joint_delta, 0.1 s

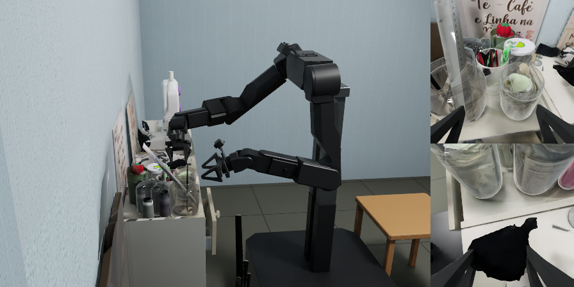R joints -50 7 39 -45 -39 58 57, 533 5 70, 3 59 -81, 98 -19 -11, 55. L joints -4 -7 0 109 11 -3 -33, 438 208 115, 94 -11 -32, -10 -99 5, 86. Camera 565 1784 804, -10 -93 -34, -99 11 0

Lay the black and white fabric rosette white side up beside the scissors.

R534516452447395441576481 L498477499529546463491499
